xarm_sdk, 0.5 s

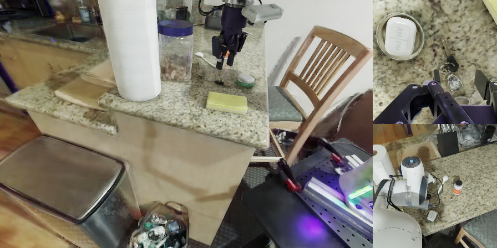R 472 222 74, 1 1 -100, -22 98 1, 48. Camera 25 613 313, 65 -38 -66, -46 -88 5
arm.set_servo_cartesian([472.1, 222.3, 73.9, 179.5, 0.5, -167.5])
arm.set_gripper_position(472)

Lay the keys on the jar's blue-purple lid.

arm.set_servo_cartesian([477.0, 223.2, 72.0, 180.3, -0.1, -167.6])
